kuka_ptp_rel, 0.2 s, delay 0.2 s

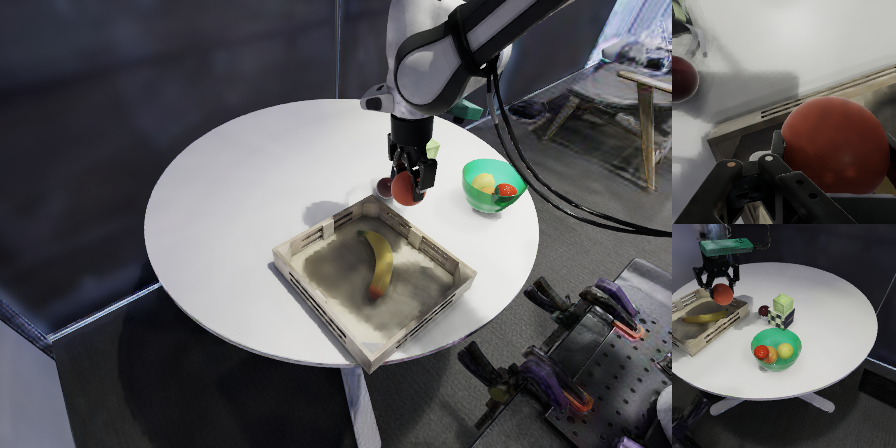R joints -8 23 10 -117 -7 134 -65, 561 17 143, -12 -5 -99, -95 29 11, 68. Camera 216 478 597, 55 -44 -71, -61 -79 1

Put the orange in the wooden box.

PTP_REL {A1 3.55, A2 3.84, A3 -0.55, A4 1.32, A5 -0.88, A6 4.65, A7 3.54}
GRIP(28.4)
